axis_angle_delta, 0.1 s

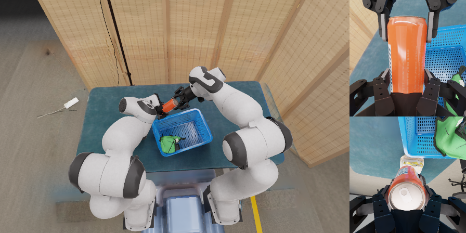R 485 13 303, -8 75 -66, -98 -18 -9, 54. L 477 71 260, 37 -58 -73, -93 -30 -23, 54. Camera -149 43 1238, 50 -3 -86, -6 -100 0

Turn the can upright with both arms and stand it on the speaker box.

right position: 0.2 4.7 2.1; rotation: -0.96 -0.16 0.22 18.2; gripper: 1.4
left position: 0.0 3.1 0.8; rotation: -0.95 -0.21 0.22 18.5; gripper: 4.0
